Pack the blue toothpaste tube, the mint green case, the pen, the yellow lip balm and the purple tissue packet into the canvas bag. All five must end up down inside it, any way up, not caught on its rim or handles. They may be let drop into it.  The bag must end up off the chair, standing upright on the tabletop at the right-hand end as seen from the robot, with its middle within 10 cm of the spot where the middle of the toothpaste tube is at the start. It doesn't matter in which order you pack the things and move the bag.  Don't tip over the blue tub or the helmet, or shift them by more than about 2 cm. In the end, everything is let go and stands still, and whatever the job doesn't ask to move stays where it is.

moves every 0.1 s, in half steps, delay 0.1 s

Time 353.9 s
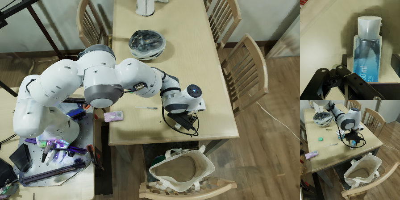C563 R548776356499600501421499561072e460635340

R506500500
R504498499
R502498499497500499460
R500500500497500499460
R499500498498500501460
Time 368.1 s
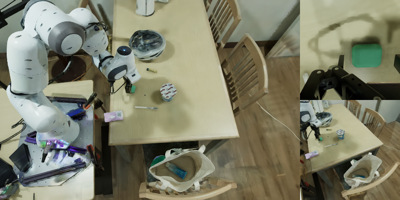C563 R470772408500600500515500599080e426611369

R509526501
R509512501
R508504499
R506502500
R506500498
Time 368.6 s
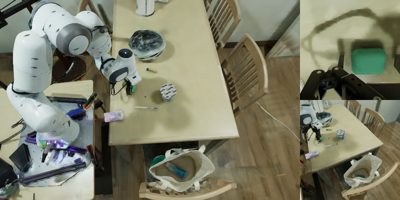C563 R470778408500600499514501599080e429615372

R505500496
R505500496502496499460
R503502497502498499460
R499502498502500499460
R497502499500500500460
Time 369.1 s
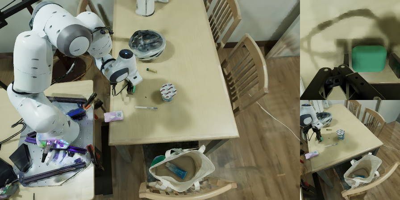C563 R471778408500600500512500599062e430615371

R496500500500500500460
R496500500500500500460
R496500500500500500460
R496500500500502500460
R497500497
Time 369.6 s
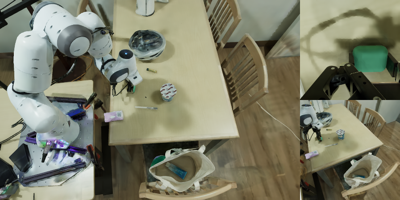C563 R471778408500600500512500599053e430615371

hold
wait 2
R497472497
R497442497
R501416491
R505392485
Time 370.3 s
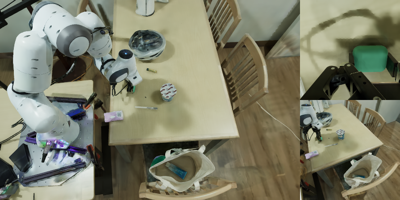C563 R471777408500600501513499599053e429614370

R513386469
R521388451498498501490
R530406430
R537422414
R540442406
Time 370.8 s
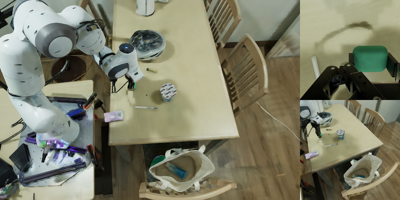C563 R475762403501600501513499599053e422605361

R544456405
R543468407499496503490
R543476409
R544480411
R546484410499496503490
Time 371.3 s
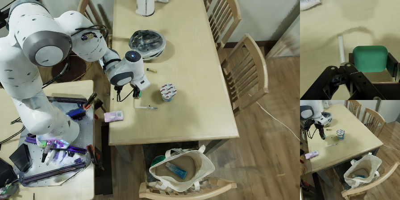C563 R483758387500600501512499599053e422602353

R547484412
R547484414
R548486416
R550486415498496501490
R555488416
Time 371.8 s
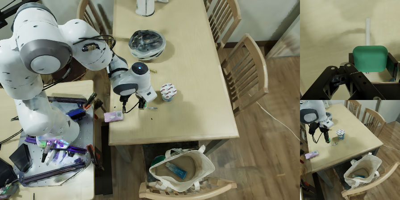C563 R490758372500600501511499599053e425602348

R557490417
R560492418
R562496417
R562498417500496504490
R563500415
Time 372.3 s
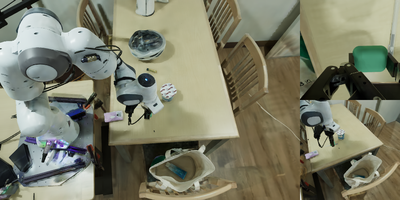C563 R499757355501600500510500600053e428602343

R563500415
R565500414
R563500415
R563500415499496503490
R563500415
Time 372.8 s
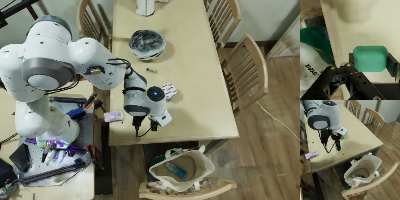C563 R507757340501600500509500600053e433605338

R565500414
R565500414
R564500412
R564502412501496502490
R564502412
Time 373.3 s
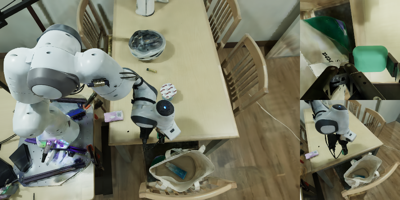C563 R516758325501600500508500600053e438608333

R566502411
R566500411
R566500411
R566500411500496504490
R565500409
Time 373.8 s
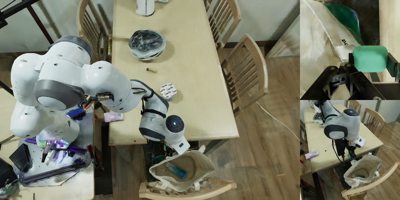C563 R525759309501600500507500600053e443612327

R565500409
R562500413
R556500419
R550500431
R538498450
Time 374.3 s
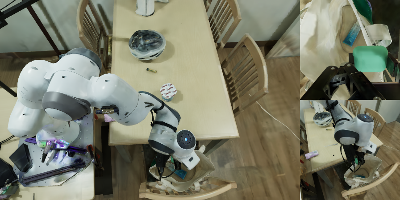C563 R533760297500600500506500600053e447617322

R533496459501496502490
R531494464
R529492465
R527492465
R524492469
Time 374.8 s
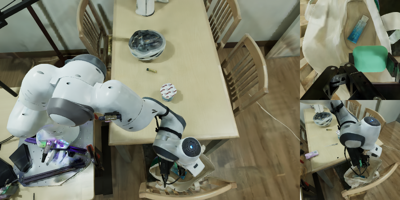C563 R537760290501600500505500600053e450621319

R522492470
R522492470
R520492470
R518492475
R516492481
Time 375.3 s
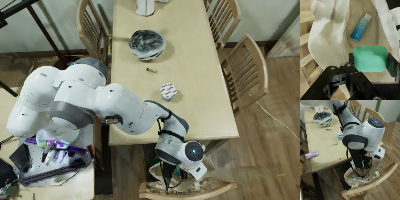C563 R539761286501600500504500600053e451623317

R514490486
R511490489
R511490489
R511490489
R508490488
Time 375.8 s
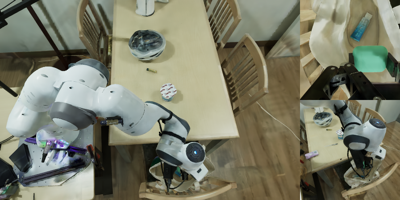C563 R540761286500600501504499600053e452624317

R506494489
R501498493
hold
hold
hold
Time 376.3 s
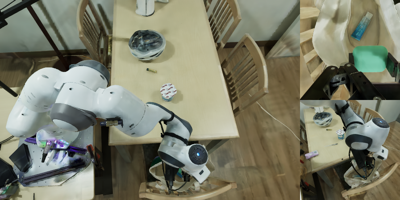C563 R541759284500600501504499600053e452624316

hold
hold
hold
R500498500498500501526
R500498500498500501526
R500498500498500501526
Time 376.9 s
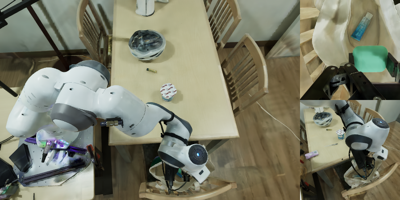C563 R541760284500600501504499600057e452624316

R500498500498500501518
R498500501498500501509
hold
hold
hold
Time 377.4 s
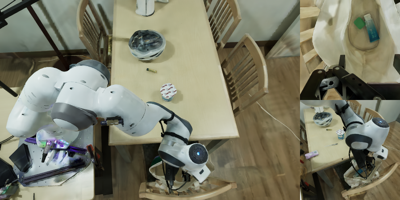C563 R541760284500600501504499600079e452624317

hold
hold
hold
hold
R475500519500500500510
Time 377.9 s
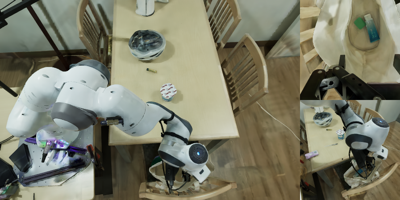C563 R541760284499600500504500600079e452624317

R450500537500500500510
R432496555499500498507
R420490564
R414482569496498495500
R409478569
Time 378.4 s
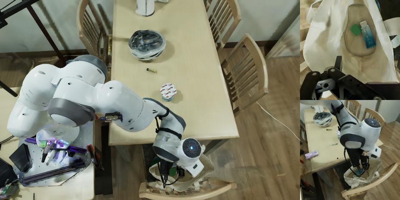C563 R535762290498600500504500600088e451622319

R406476568496498495500
R406476566
R407478563
R409478562496498495500
R409478562496498495500
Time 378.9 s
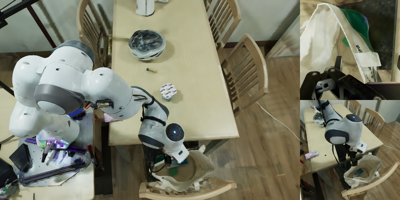C563 R519761303497600498502502600088e443612325

R411478564496498495500
R411478564498498494500
R413478563498498494500
R414478560498498494500
R414478560497498493500
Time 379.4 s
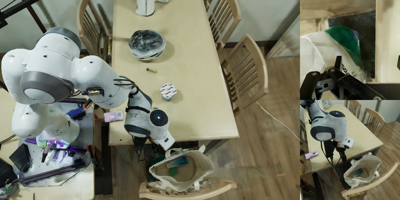C563 R505761315497600496500504600088e435606330

R415480562497498493500
R415480562497498493500
R416480564500498494500
R418480563500498494500
R419478562500498494500
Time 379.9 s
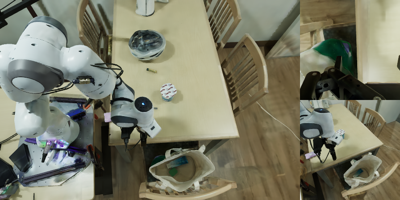C563 R490760327497600493499507600088e428601335

R419480562500500494500
R418480565500500494500
R420480564500500494500
R420482564501498493500
R420482564501498493500
